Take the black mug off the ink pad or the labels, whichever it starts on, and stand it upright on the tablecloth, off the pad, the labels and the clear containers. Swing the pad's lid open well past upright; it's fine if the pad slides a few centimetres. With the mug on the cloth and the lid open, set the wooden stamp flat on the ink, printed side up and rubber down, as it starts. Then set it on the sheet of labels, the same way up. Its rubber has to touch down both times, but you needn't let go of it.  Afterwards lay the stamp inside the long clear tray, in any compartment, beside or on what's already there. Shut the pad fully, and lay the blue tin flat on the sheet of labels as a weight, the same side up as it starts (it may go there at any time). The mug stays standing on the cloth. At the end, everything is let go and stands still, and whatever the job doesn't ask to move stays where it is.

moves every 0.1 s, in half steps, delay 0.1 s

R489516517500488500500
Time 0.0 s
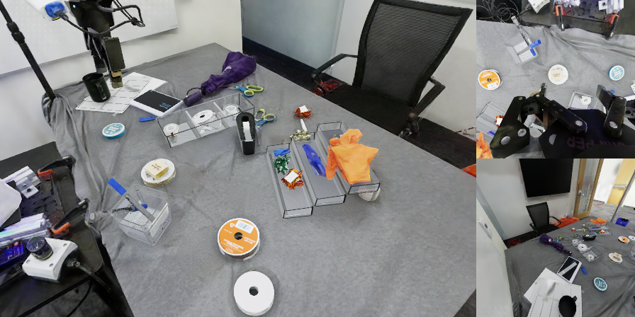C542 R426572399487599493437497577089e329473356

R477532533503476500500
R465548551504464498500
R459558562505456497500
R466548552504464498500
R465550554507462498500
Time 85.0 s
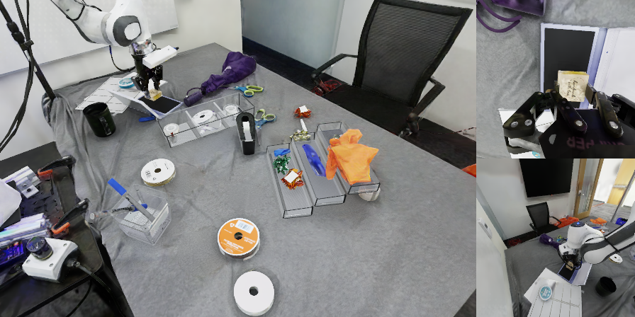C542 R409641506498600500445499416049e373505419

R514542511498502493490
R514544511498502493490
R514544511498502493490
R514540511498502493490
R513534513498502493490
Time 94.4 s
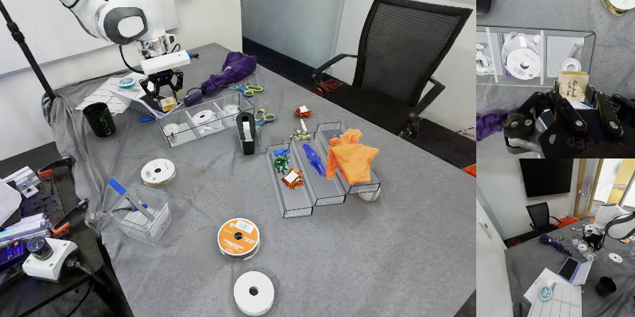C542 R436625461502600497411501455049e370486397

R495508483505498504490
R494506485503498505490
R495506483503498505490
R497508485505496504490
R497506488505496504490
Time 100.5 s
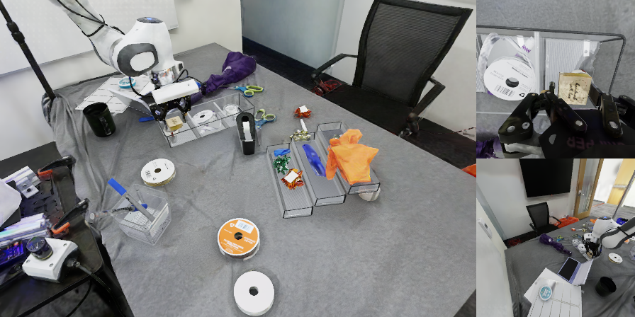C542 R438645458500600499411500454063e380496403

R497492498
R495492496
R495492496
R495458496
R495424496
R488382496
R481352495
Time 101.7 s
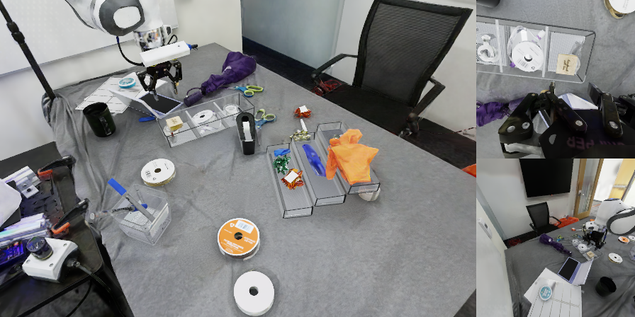C542 R433618463502600499416501446063e367483394

R395490516498444503500
R421494509498458503500
R424494511500458503500
R425492514500454503500
R416494525499462502500
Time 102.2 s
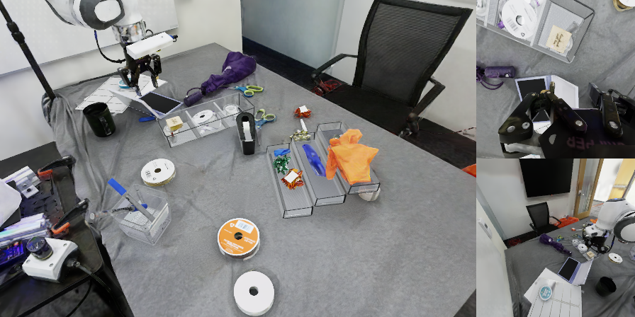C542 R418616468501600499434500425063e361480392

R409494535500474500500
R405494539500486500500
R429496528500492500500
R435502527
R435510530
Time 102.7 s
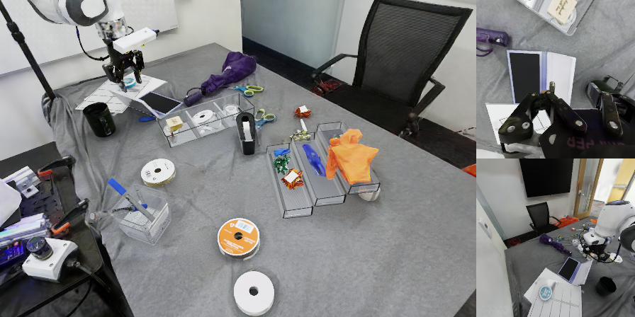C542 R403615475502600499444500417063e357479393

R430516536
R444546529
R460574522
R480580512
R502584520
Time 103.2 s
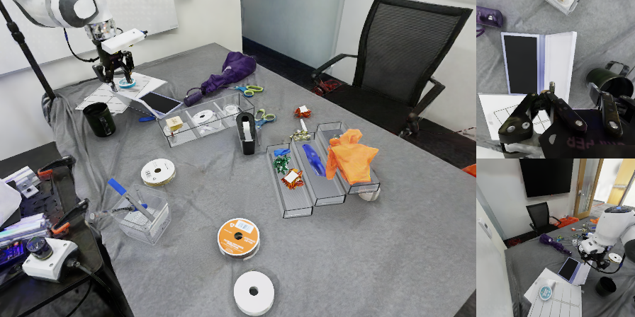C542 R393619480503600498445500417063e356480396

R515580532
R533550555
R545522575
R555500592
R558490594
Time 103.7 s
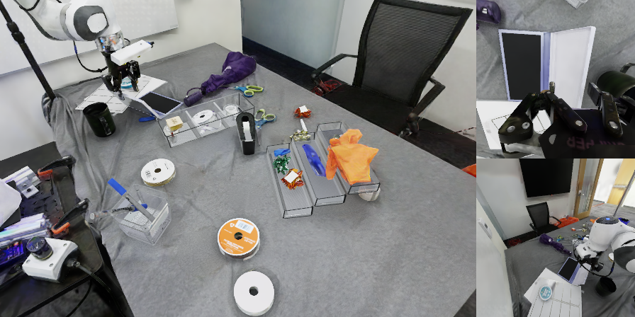C542 R396627485502600499445501417063e362486403

R547492579
R549504580
R551516581
R547522576
R549538580
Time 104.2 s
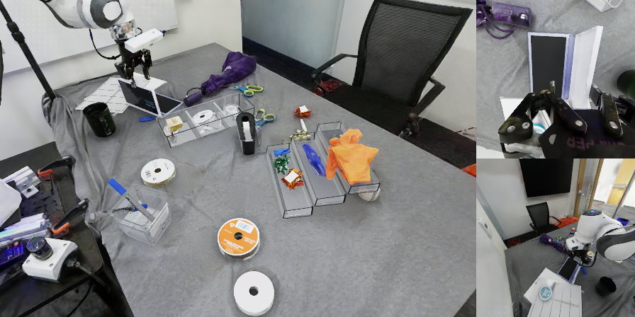C542 R405623498503600500444502417063e366491409

R552550582498496506500
R547552576498496506500
R545566575499496504500
R545578572498496503500
R537572560498496503500
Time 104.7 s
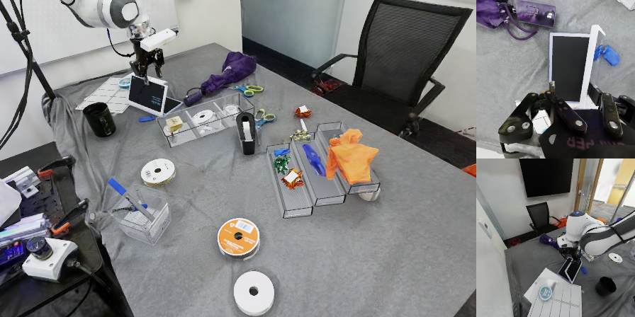C542 R413629510503600500443502418063e372501417

R530576552498496503500
R526574544498496503500
R521564535498496503500
R516558528498496503500
R513552523499496504500
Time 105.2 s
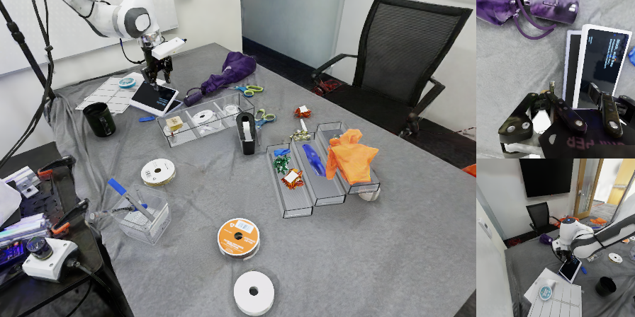C542 R418639517503600500443501418063e376512424

R511544519499496504500
R509540515
R508538512
R507536511
R507536511
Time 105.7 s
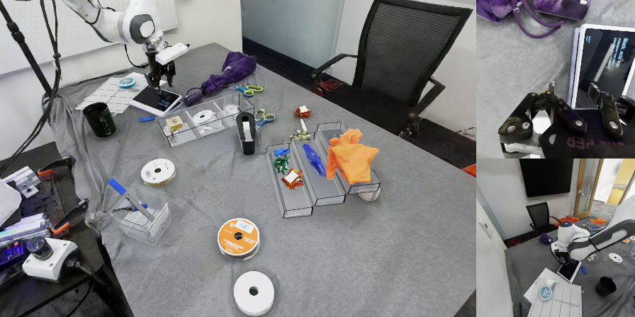C542 R419644519502600500443501418063e377517426

R505536509
R505536509
R507530508
R505524507
R505520507
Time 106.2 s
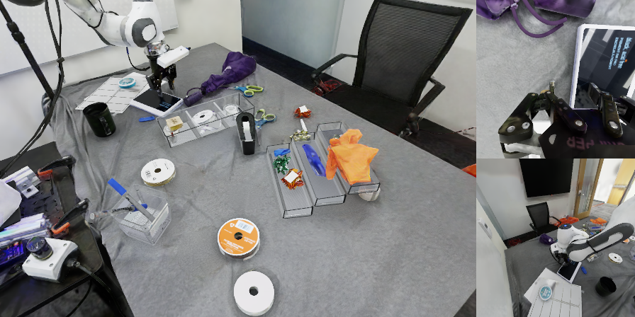C542 R419647519502600499443500418063e378520427

R505518507
R505516507
R503516505
R503516502
R502512501
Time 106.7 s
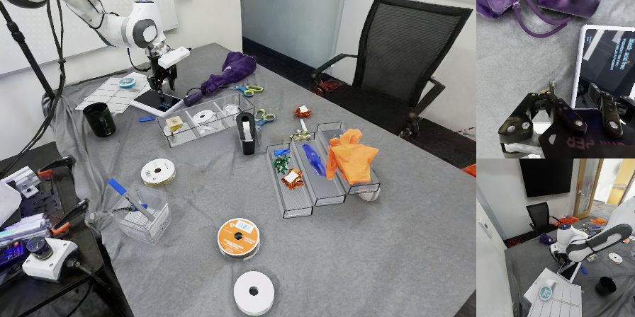C542 R420648520502600499444501417063e378521428

R500508500
R500508500
R497474498499500502525
R494442495499500502525
R482402478500502503523
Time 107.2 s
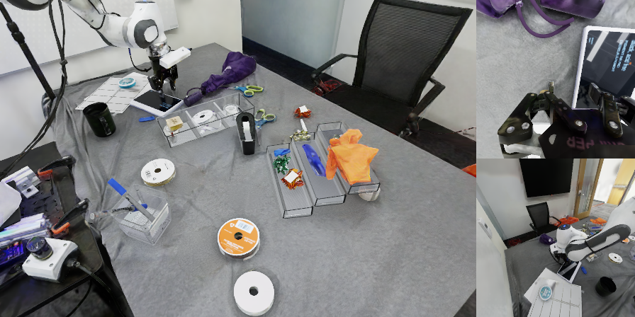C542 R420648520502600499445500416070e378521428

R468366459500502503514
R448352430
R446382429
R437390409
R437408406
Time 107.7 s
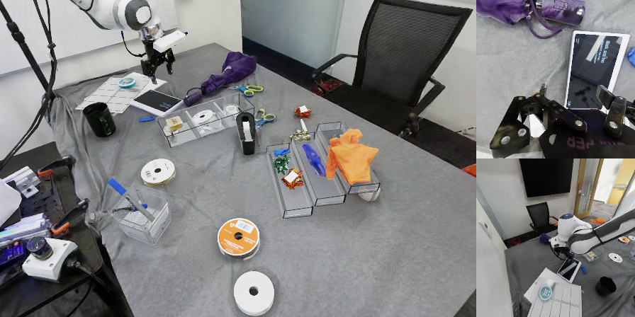C542 R418632518503600500445501416088e375510422

R435414402
R443424414
R450436425
R460454440
R468468454
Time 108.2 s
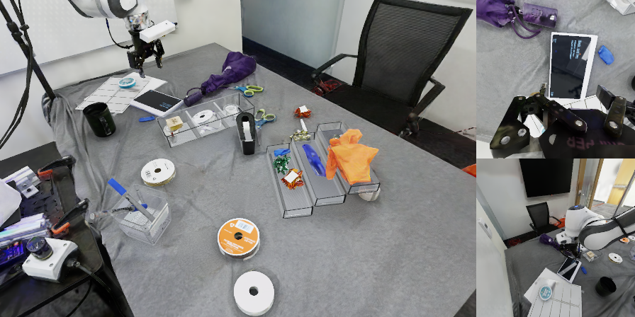C542 R412620509502600499445500416088e370498414

R475478464
R477482471
R479484475
R480482477
R483484479
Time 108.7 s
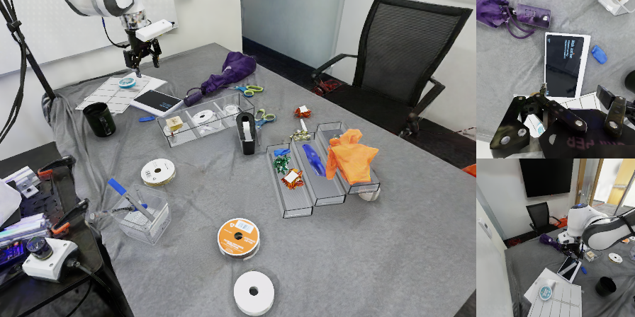C542 R410619506501600498445499417088e369495412

R487488482
R491498485
R493506492
R497508498
R500508503
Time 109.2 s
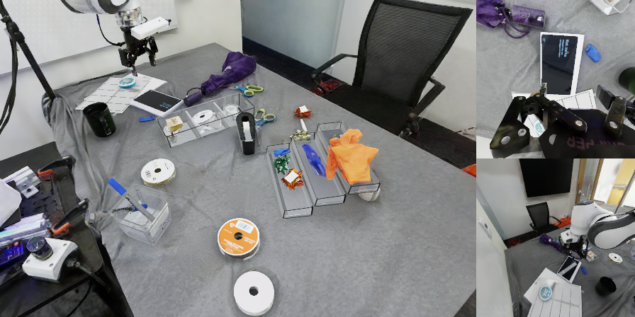C542 R408616503501600499445500417088e367492409

R503504505
R504502508
R504502508
R502502507
R502502507
R502502507
R502502507
R502502507
R503504505
R502504504
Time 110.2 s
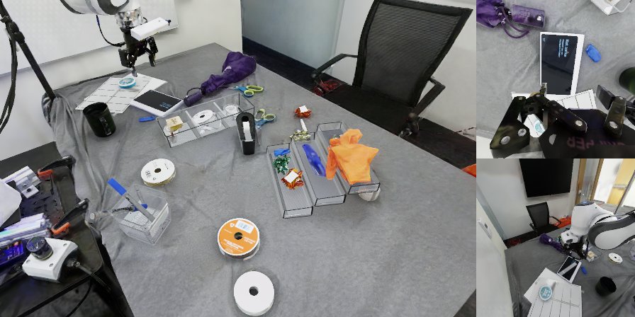C542 R408617503501600499444500417088e367492409

R500504503
hold
hold
hold
hold
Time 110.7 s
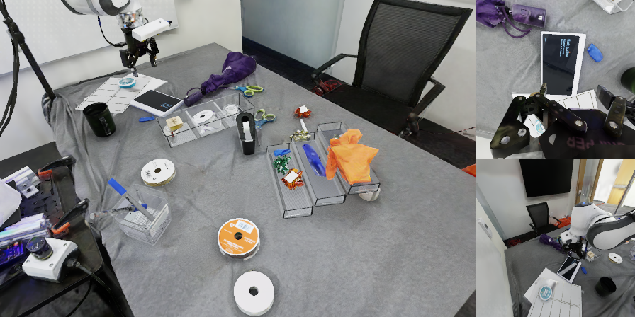C542 R409617504501600500444500417088e368492410

hold
R498498496
R498498496
R498500496
R498500496
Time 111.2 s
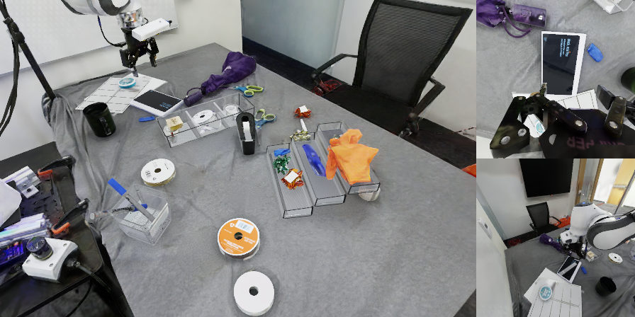C542 R409617504501600500444500417088e368493410

R498500496
hold
hold
hold
hold
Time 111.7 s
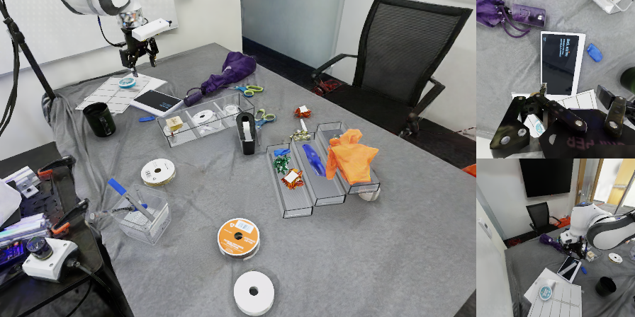C542 R408617504500600499444500417088e368493410

done
